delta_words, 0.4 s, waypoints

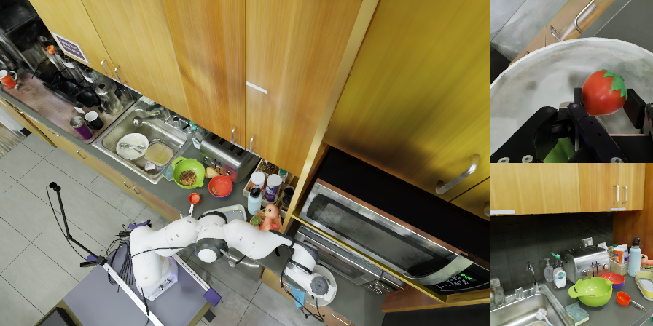R 316 1518 189, 9 98 15, -23 -13 96, 45. Camera 1566, 0 87 50, 100 0 0

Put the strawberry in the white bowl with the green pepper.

R left 1 up 1 near 1 tipnear 1 open 12
